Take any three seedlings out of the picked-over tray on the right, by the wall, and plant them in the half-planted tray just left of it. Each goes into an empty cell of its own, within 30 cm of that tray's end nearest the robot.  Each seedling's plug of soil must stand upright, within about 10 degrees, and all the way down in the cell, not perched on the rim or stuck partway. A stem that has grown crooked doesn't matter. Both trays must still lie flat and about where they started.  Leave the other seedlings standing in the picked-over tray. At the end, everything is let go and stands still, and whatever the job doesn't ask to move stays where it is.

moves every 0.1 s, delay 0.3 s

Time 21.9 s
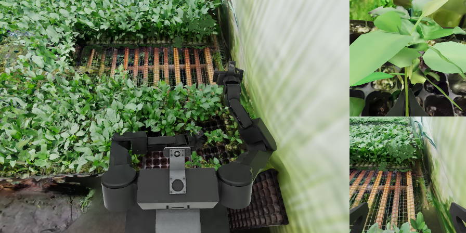C558 R565704448498521598600500502099e609732352 L546785381588542521524498403003e430743365

L498497503
L498492505
L499486506
L500481506
L500472505
L499465504
L499460502502500497498
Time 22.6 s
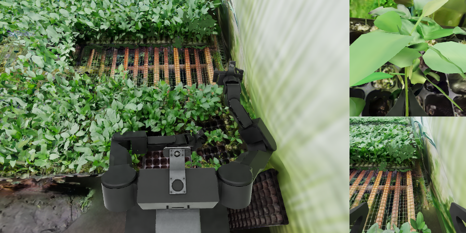C558 R565704448498521598600500502099e609732352 L546784381588544520524497403003e429741365

L499459501502500497498
L492466492501501498498
L484473485
L475484478500504500498
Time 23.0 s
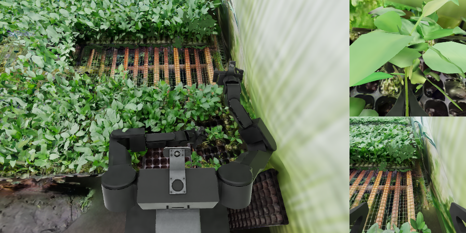C558 R565704448498521598600500502099e609732352 L545773382587544521525498403003e426738366

L472490474500506501498
L471493472501506502498
L481495479501504502498
L482496478501505502498
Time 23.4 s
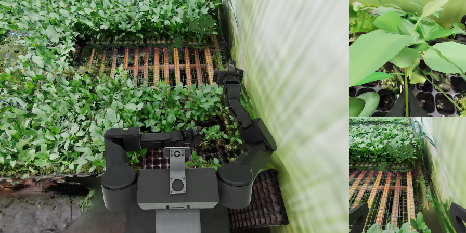C558 R565704448498521598600500502099e609732352 L537769376588544519522498403003e420736365

L478496475501506502498
L471498473501505503498
L472505476501503501498
L479508474500503500498
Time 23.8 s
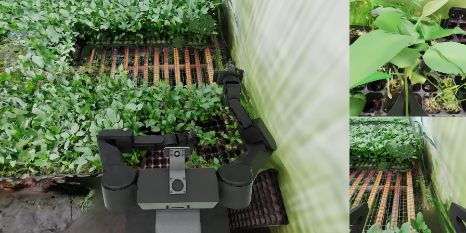C558 R565704448498521598600500502099e609732352 L530769368587548514517498401003e412734362

L485509479
L488508481
L490505485
L488507486
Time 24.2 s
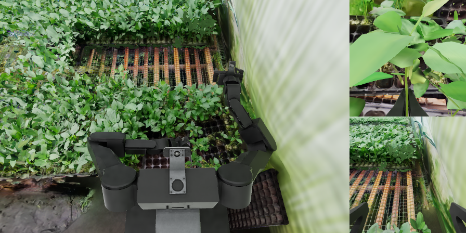C558 R565704448498521598600500502099e609732352 L521773361585551512515499401003e404733358

L491505488
L496504492
L499504495
L499505496
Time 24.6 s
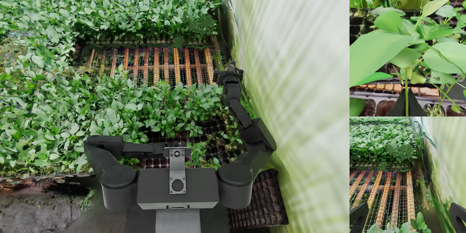C558 R565704448498521598600500502099e609732352 L517776357586550512514499401003e401734355

L499506496
L498508496
L498508495
L499507495
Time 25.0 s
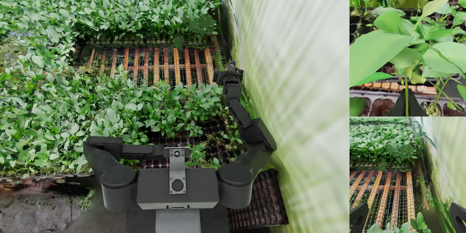C558 R565704448498521598600500502099e609732352 L518777356586549511514499401003e401735355

L499504498
L499503499
hold
hold
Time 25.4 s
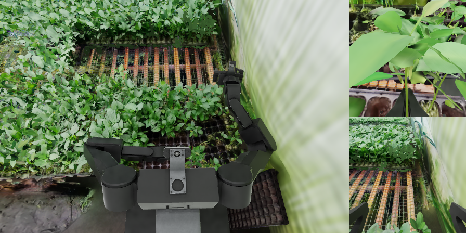C558 R565704448498521598600500502099e609732352 L517779355586550511513499401003e401736354

hold
hold
hold
hold
hold
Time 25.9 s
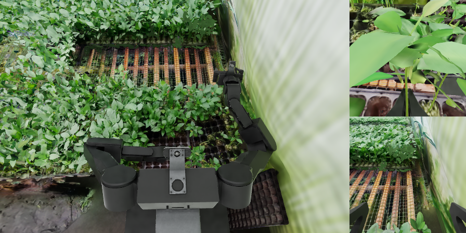C558 R565704448498521598600500502099e609732352 L517780355586550511513499401003e401736354

hold
L499505500
L499511501
L499516503
L499518504
L500514505
L500511506
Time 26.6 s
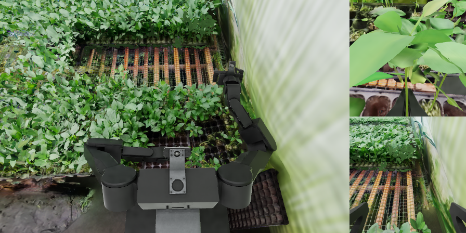C558 R565704448498521598600500502099e609732352 L517783355586549511514499401003e401737354

L502505504
L502503502
L502502502500500500530
L502502501500500500530
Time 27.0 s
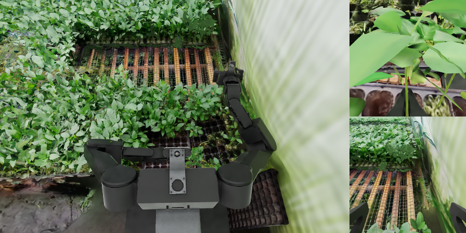C558 R565704448498521598600500502099e609732352 L516786356587549511514499401003e402738353

L501502501500500500522
L503499498500501500505
L502499499
L501498499
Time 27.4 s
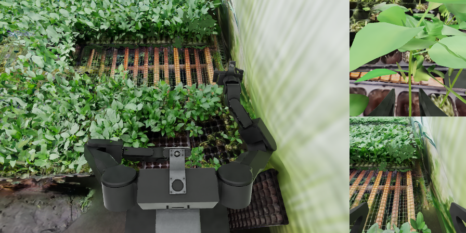C558 R565704448498521598600500502099e609732352 L516787357586550512514499401031e402738353

hold
L490494499
L481488498
L470481502500496499500
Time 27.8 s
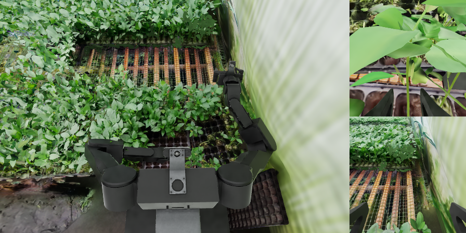C558 R565704448498521598600500502099e609732352 L516787356586550511513499401031e399737352

L467474508501491499500
L484477517502486498500
L504480521503483496500
L515485520502482495500
L518487513501483494500
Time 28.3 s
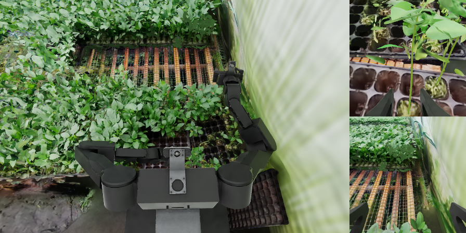C558 R565704448498521598600500502099e609732352 L505782362582550526530502404031e395736348

L516487517502483495500
L514487520502483495500
L515487521502482495500
L514489522502482496500
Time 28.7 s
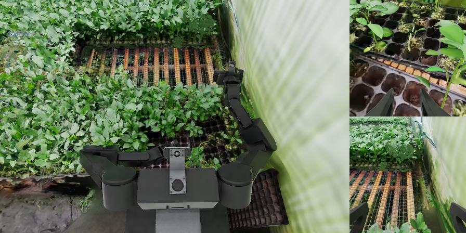C558 R565704448498521598600500502099e609732352 L509780370575547547552503415031e399743347

L516494521501486496500
L514500522501490498500
L509503523501491499500
L508502520501492499500
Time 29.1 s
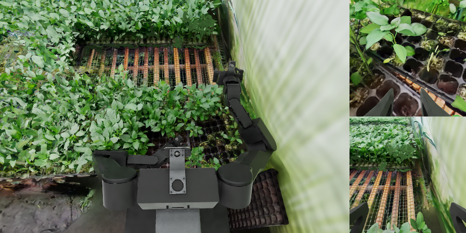C558 R565704448498521598600500502099e609732352 L515776377565541564570501429031e410751348

L504501513500495500500
L504502510
L503501511
L503501512501497499500
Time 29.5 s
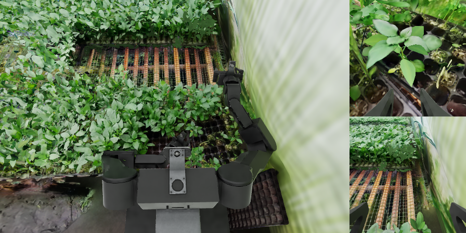C558 R565704448498521598600500502099e609732352 L518777383559541570576501435031e417755349

L504500511
L504502510
L503503510
L502502509
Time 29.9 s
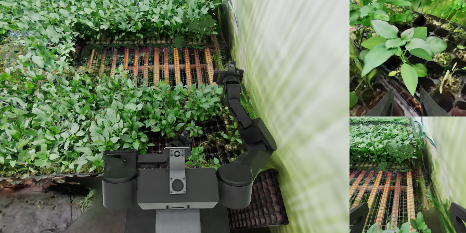C558 R565704448498521598600500502099e609732352 L520778386558540571577502436031e419755350

L501500507
L500498506
L499498505
L499498505
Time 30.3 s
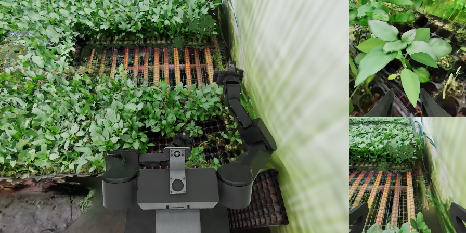C558 R565704448498521598600500502099e609732352 L521780388557540571577502437031e420756350

L499498505
L499498504
L499498503
hold
hold
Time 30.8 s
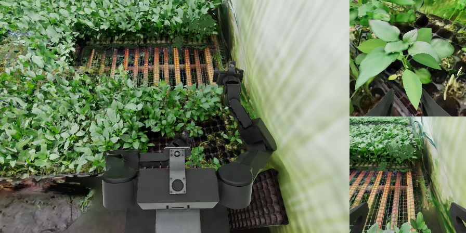C558 R565704448498521598600500502099e609732352 L521779388557540572578502437031e420756350

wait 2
L505503506
L510506512
L513509516
L513510518
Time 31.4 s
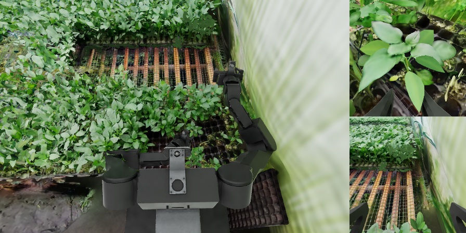C558 R565704448498521598600500502099e609732352 L521780389557540571578501437031e421756350

L511509519
L510508520
L505504513
L501502507
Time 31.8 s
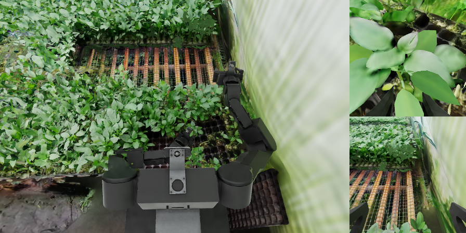C558 R565704448498521598600500502099e609732352 L527784395558541571577500437031e426757352

L499499503500500501469
L499498502500501501468
L500497502501501500482
L500498500
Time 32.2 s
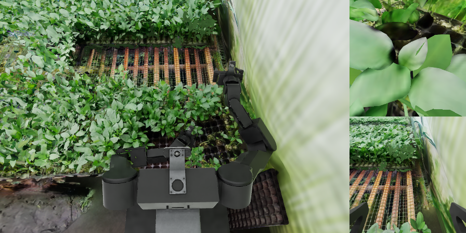C558 R565704448498521598600500502099e609732352 L528785397557541571578501437018e428757352

hold
hold
L500494503
L500490506
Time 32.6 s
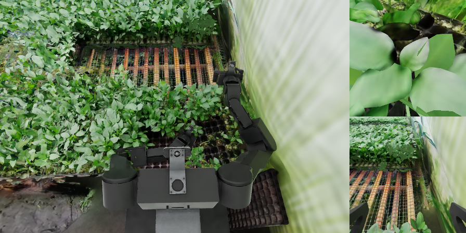C558 R565704448498521598600500502099e609732352 L528785398557541571578501437003e428756353

L500484508
L500479508
L500472505
L500466504502500498498
L500462502502500498498
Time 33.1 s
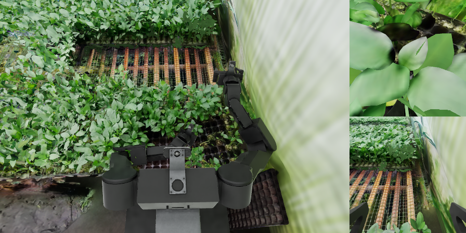C558 R565704448498521598600500502099e609732352 L528783399557543570577502436003e428754355

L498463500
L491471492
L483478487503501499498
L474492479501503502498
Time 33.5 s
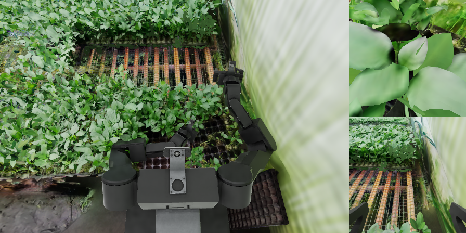C558 R565704448498521598600500502099e609732352 L529772400557543570577500437003e426750358

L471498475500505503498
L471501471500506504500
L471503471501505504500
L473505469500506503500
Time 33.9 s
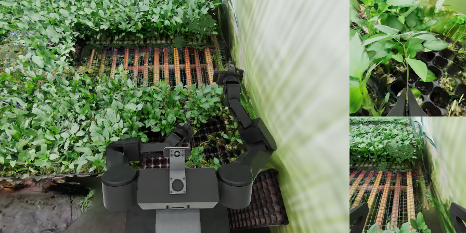C558 R565704448498521598600500502099e609732352 L520766394558542569576502435000e419747357

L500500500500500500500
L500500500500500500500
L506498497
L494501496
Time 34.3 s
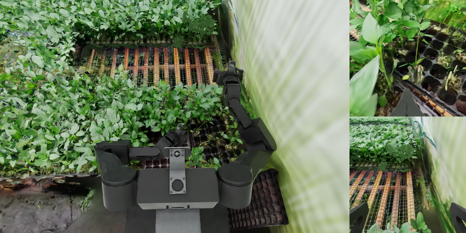C558 R565704448498521598600500502099e609732352 L511767387559544567573506432000e410744354

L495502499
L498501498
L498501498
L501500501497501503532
